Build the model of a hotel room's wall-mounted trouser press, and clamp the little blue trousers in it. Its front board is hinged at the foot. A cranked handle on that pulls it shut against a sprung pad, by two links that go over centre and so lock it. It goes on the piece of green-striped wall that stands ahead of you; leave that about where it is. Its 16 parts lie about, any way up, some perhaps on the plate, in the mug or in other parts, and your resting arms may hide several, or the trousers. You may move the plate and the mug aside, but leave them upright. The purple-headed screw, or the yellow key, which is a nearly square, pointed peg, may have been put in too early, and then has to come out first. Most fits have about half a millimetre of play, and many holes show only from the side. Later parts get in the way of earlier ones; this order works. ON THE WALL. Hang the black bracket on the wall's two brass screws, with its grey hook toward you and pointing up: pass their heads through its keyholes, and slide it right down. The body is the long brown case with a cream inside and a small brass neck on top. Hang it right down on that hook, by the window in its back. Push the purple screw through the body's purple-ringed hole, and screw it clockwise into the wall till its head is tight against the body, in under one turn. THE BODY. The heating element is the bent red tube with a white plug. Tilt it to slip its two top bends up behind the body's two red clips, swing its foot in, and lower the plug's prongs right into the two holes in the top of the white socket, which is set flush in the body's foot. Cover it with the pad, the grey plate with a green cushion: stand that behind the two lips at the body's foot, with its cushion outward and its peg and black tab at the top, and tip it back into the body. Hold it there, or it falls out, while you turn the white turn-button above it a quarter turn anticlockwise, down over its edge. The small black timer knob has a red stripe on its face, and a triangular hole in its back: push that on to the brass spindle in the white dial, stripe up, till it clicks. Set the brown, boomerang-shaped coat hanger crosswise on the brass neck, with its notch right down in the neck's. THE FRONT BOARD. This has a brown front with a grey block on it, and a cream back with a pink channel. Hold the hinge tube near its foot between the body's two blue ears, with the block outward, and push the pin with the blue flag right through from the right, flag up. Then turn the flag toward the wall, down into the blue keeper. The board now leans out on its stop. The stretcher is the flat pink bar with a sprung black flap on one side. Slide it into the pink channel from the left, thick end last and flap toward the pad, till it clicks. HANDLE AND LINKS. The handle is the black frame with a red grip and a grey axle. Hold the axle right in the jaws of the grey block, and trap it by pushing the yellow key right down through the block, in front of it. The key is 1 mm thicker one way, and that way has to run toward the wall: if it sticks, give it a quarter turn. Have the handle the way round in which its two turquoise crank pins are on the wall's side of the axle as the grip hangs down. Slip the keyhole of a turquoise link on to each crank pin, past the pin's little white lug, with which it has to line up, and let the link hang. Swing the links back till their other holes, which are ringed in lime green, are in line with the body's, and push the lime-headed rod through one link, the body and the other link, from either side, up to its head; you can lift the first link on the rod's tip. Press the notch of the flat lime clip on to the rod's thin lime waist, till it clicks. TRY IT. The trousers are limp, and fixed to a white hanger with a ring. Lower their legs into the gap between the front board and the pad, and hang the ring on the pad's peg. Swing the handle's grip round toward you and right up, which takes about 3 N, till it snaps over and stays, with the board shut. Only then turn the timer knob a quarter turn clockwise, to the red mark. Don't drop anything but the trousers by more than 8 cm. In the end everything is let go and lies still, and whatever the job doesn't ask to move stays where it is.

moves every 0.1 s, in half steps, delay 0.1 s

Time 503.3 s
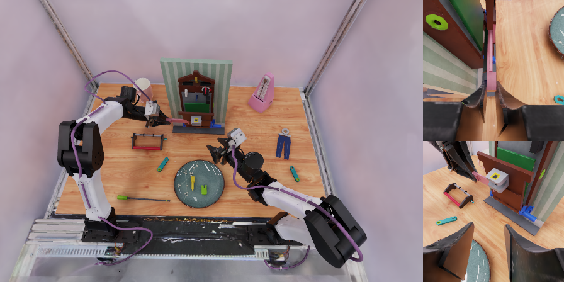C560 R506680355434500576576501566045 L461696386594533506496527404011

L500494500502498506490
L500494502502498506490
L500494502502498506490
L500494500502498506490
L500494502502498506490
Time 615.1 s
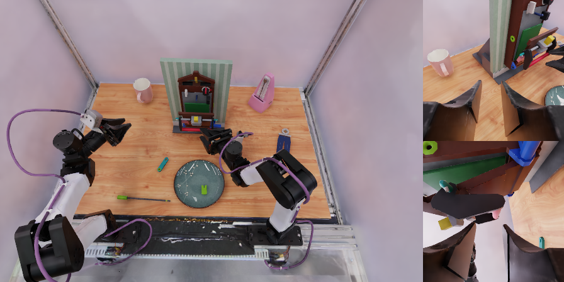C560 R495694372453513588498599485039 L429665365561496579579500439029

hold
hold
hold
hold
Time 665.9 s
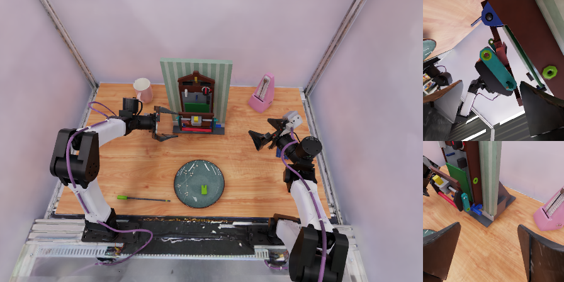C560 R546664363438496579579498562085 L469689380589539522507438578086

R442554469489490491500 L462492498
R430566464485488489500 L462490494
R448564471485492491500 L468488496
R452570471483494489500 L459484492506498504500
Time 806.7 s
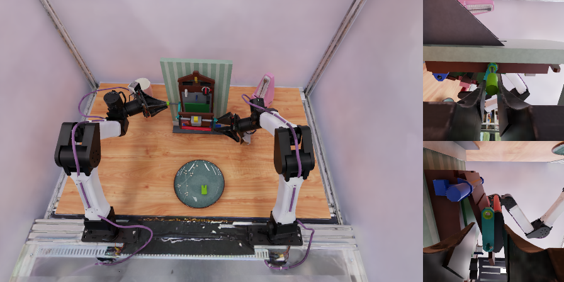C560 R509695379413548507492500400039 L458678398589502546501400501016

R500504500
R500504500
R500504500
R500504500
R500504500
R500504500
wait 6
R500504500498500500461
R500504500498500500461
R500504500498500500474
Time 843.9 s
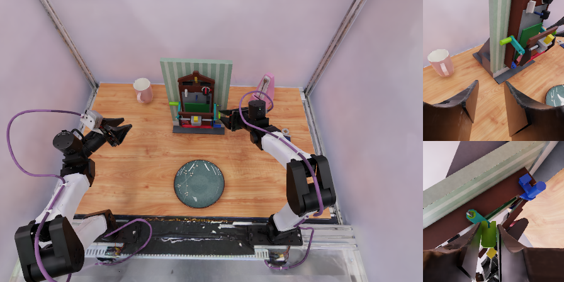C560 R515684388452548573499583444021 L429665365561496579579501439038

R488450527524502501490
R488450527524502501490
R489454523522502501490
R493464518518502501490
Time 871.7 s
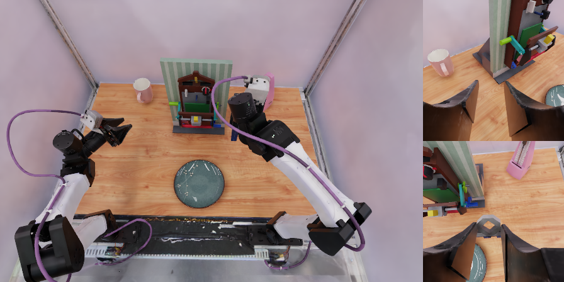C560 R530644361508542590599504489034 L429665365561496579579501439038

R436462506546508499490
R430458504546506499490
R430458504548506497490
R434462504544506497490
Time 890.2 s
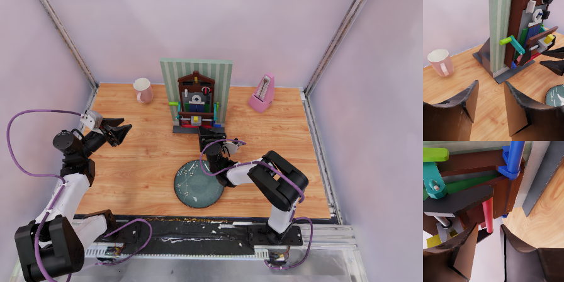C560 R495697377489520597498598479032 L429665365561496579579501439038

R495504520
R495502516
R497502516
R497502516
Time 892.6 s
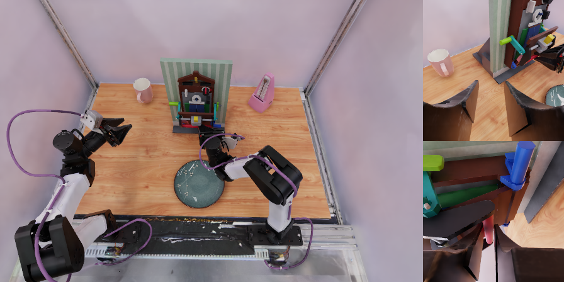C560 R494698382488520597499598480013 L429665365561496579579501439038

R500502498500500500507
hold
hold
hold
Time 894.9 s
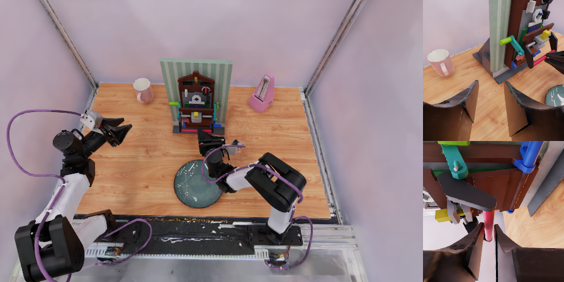C560 R494693372488509599505600491014 L429665365561496579579501439038

R503448486513502513500
R501450488513502511500
R502462496511502511500
R506480506506504508500
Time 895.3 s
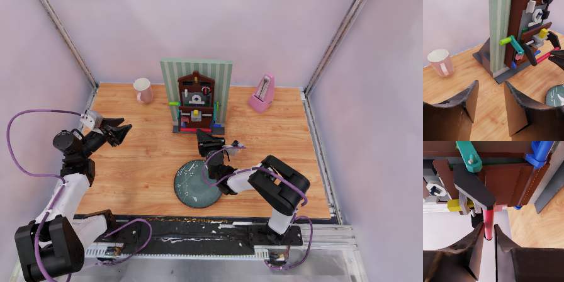C560 R493688370487505599502600495013 L429665365561496579579501439038

R507490510502502506500
R506494508
R504496508
R502496506
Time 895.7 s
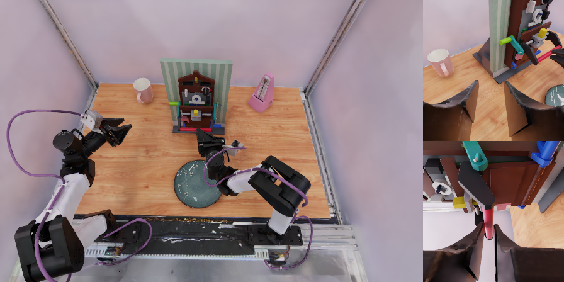C560 R493687369487503599501600497013 L429665365561496579579501439038

R503492512498502504514
R505488518496502504509
R505488518496502502507
R503500518494502500500
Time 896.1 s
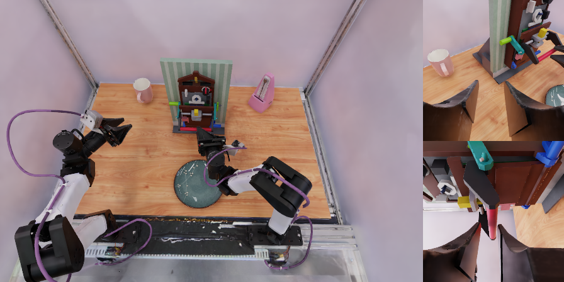C560 R493684369487501599498600498023 L429665365561496579579501439038

R499516516492502496500
R495530512490500493500
R495532512487500491500
R495532512487500491500
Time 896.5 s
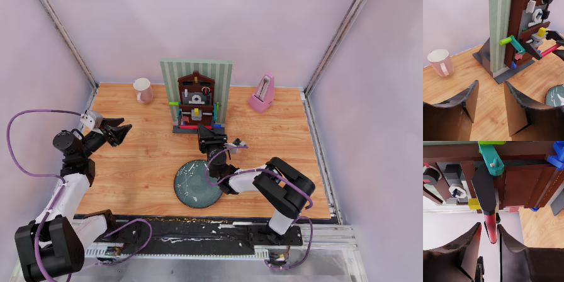C560 R494681370488499599495600500023 L429665365561496579579501439038

R495534510487500491500
R496540506487498489500
R496540502489498489500
R496536502491498488500
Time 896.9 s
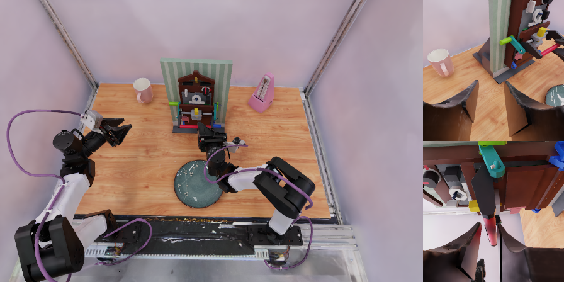C560 R494681372489501599495600499023 L429665365561496579579501439038

R496528500494498492500
R496516500496498494500
R496504498
hold
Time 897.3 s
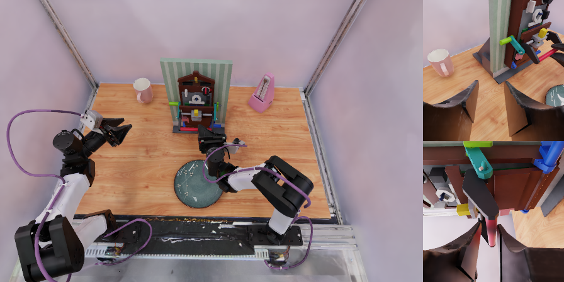C560 R494686372490505599499600495023 L429665365561496579579501439038

R498494498
R498494498
R498494498
R498494500
R498494500
R498494500
R500494500
R500494500
R500494500
R500494500
R500494500
R500484498496500502500
R500474498492500502500
R502464500486500503500
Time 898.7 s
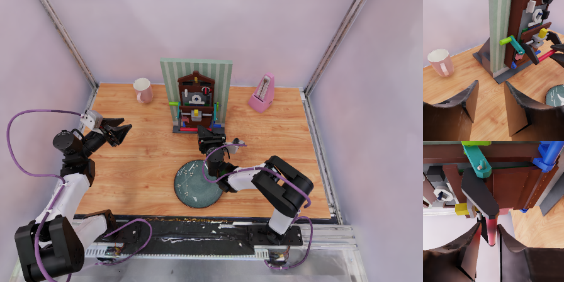C560 R494686372489506599500600494023 L429665365561496579579501439038

R504458500482500503500
R504466502478500501500
R508482506474500497500
R508492508472502496500
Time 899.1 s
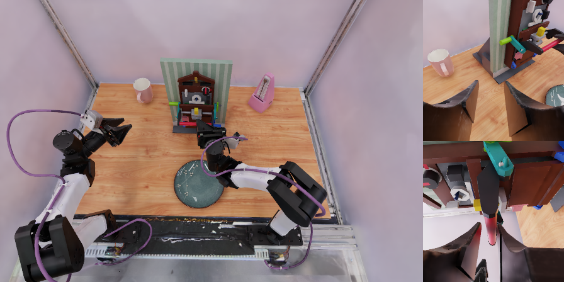C560 R493677372488510599498599489023 L429665365561496579579501439038

R509484510474502499500
R511476511476502501500
R511474513478502503500
R513474515478502503500
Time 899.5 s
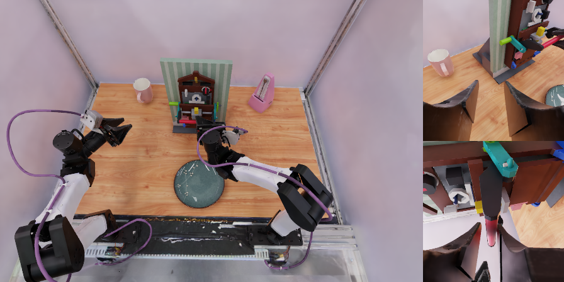C560 R492674374487522597500597478023 L429665365561496579579501439038

R513476517478504501500
R513478519478504501500
R513480519476504501500
R513490521476502501500
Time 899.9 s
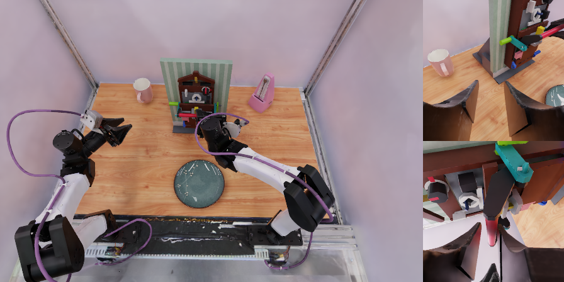C560 R492669378487530595498595470023 L429665365561496579579501439038

R511500521474502499500
R507516520474502497500
R507522522476504497500
R509516524480506499500
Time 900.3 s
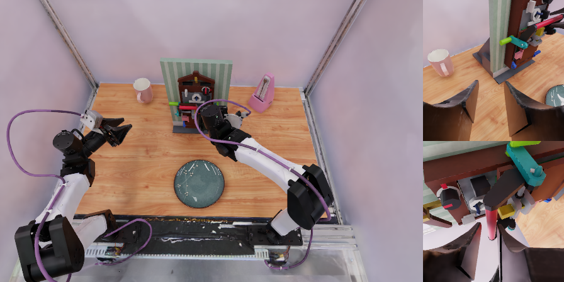C560 R493665380485539591498592461023 L429665365561496579579501439038

R511512517486506499500
R511508519492506498500
R513506521496506500500
R513504525496506500500
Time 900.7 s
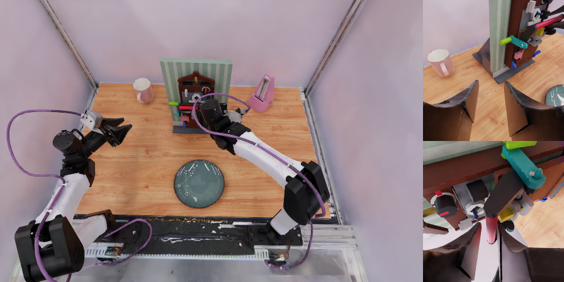C560 R492666382485545588500589455023 L429665365561496579579501439038

R513502521498508500500
R511500517500508500500
R511498515502508500500
R511498513502508500500
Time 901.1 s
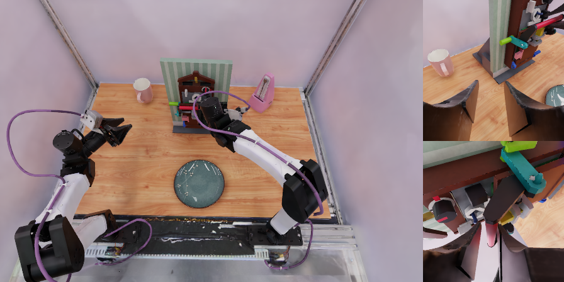C560 R493666383485546587500588453023 L429665365561496579579501439038

R511498513502508502500
R511498513502508502500
R511498513502508500500
R511498511502508500500
R509496510502506500500
R508494506502506500500
R508494506
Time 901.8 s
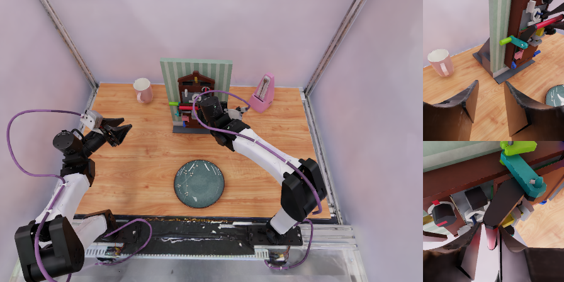C560 R493667384486547587499588453023 L429665365561496579579501439038

R508494506
R508494504
R506494504
R506494504
R504494502
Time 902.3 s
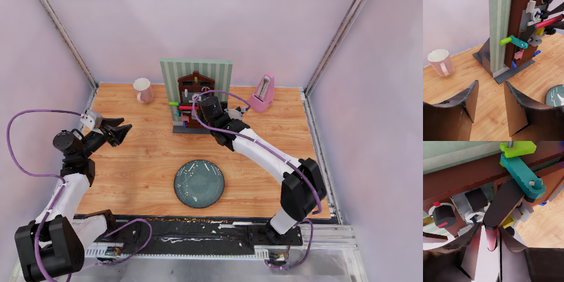C560 R493667384487547587499588453023 L429665365561496579579501439038

R504494502
R502494502
R502494502
R502494502
R500494502
R500494502
R502494502
R500494502
R500494502
R500494508
R501492514
R501492514
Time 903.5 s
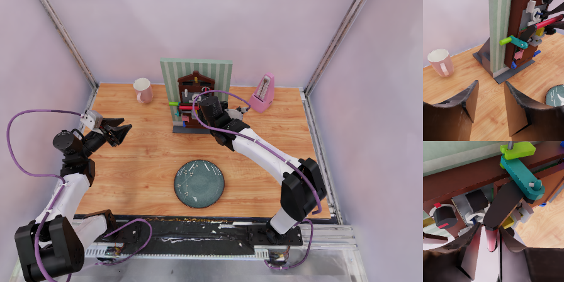C560 R494667385488547588499588453023 L429665365561496579579501439038

R501494510
R498494506
R498494506
R498494506
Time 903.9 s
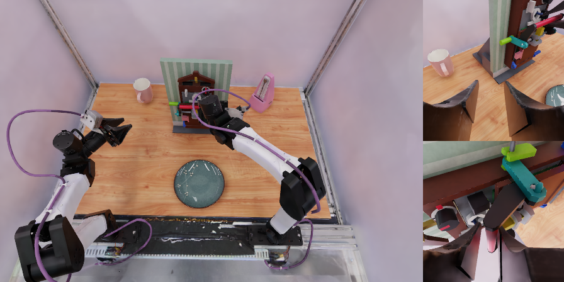C560 R494667385489547587499588452023 L429665365561496579579501439038

R498494506
R498494506
R498494506
R496494504
R496494504
R494494502
R494492502
R496500496
R496508492500500500500
R497502478
R500494466
R501488454
R505482440
R506474430
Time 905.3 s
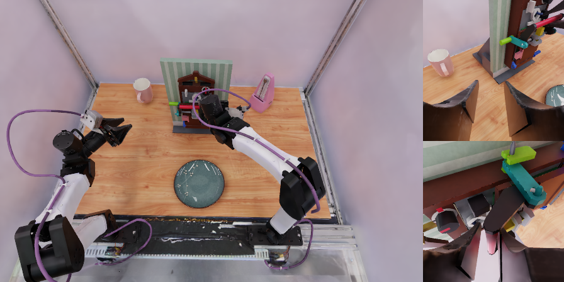C560 R495667386489547587499588452023 L429665365561496579579501439038

R511470419
R504468424497494486500
R496466432498490472500
R491466442500486458500
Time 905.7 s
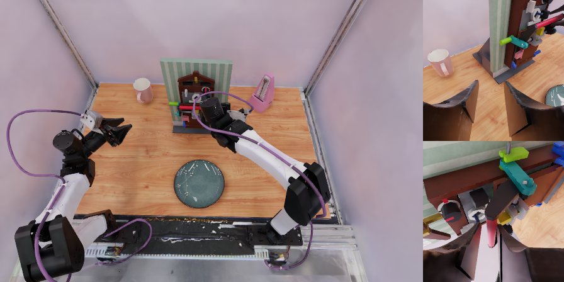C560 R497665381492548587501588452023 L429665365561496579579501439038

R487466449499482448500
R487474455499480444500
R493520448486480431500
R495576442473478415500
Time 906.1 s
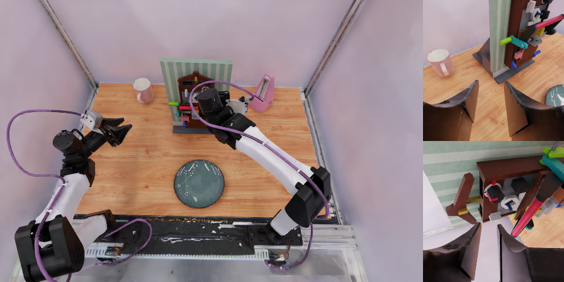C560 R496647381496537593510593464023 L429665365561496579579501439038

R491602440465476408500
R491610442465474406500
R495606442463474406500
R499598442465474406500
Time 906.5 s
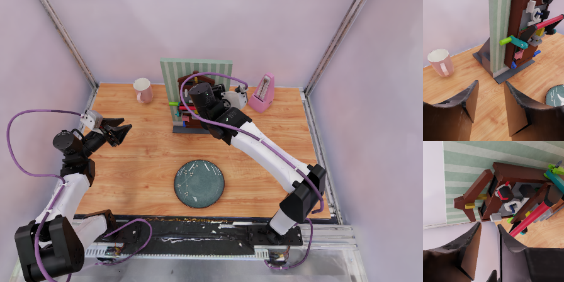C560 R495645380502537593534587465023 L429665365561496579579501439038

R499590444467474408500
R501590444467474406500
R501592444467474406500
R503590446467474406500
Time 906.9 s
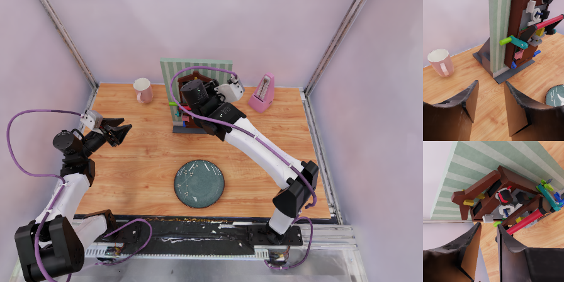C560 R495644380508536593557575466023 L429665365561496579579501439038

R503588446467476406500
R505584448467476406500
R505580448467476406500
R505580450466474404500
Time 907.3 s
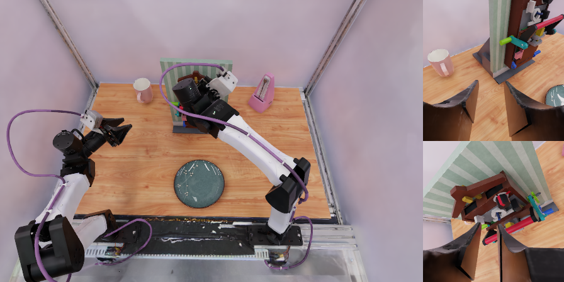C560 R495644380514534593576556467023 L429665365561496579579501439038

R507578452466474404500
R505576454466474404500
R505572456467476406500
R506570458469476406500
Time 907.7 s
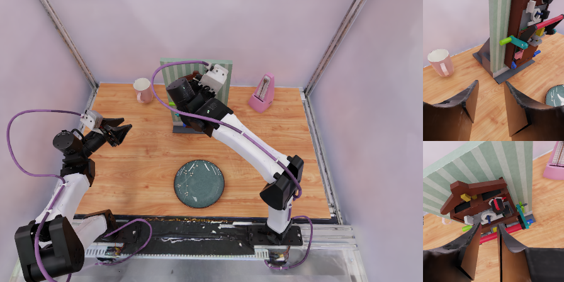C560 R496644380519532593590532470023 L429665365561496579579501439038

R506570458469476406500
R504568460469474406500
R500566466471474408500
R498568470471474408515
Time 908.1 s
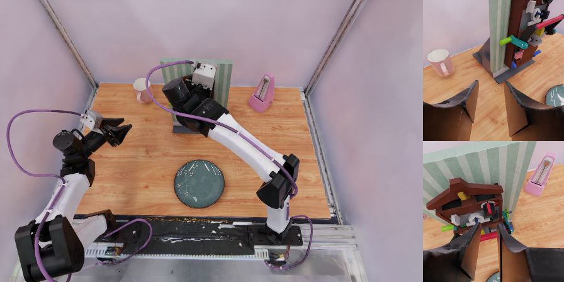C560 R498642380524528593596505474023 L429665365561496579579501439038

R497572474471474408515
R497580476469474406512
R499580480467474406500
R497578484469474406500
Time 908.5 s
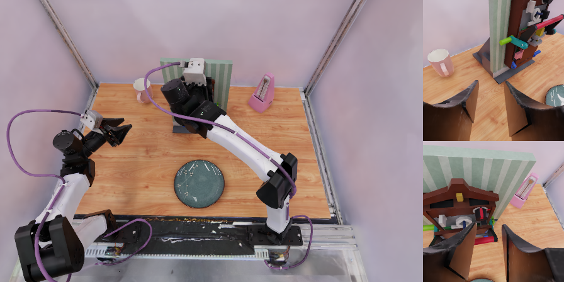C560 R500641382526522594595478478037 L429665365561496579579501439038

R499574488469474408500
R497578490471478420500
R497574490472480431500
R493572488475484443500
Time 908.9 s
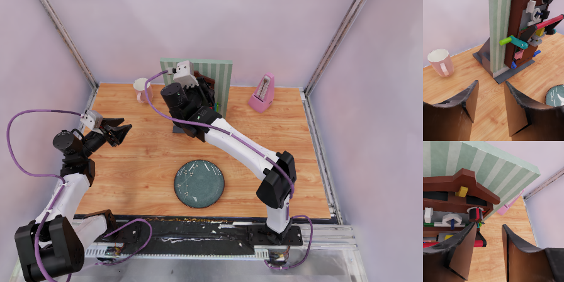C560 R501643384527517595586452484037 L429665365561496579579501439038

R495574490475484449500
R495578490475486451500
R495584490473486451500
R491582488473486453500
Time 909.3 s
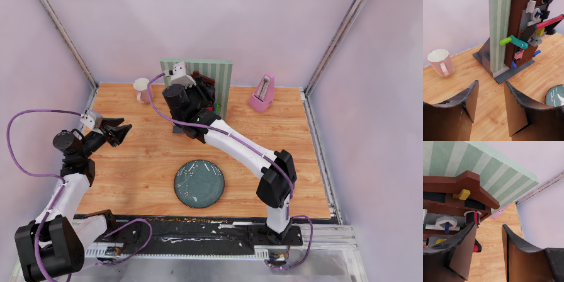C560 R501644386527514595581443485037 L429665365561496579579501439038

R489580485474486459500
R487582481472486464500
R487582479472486466500
R487582477472488468500
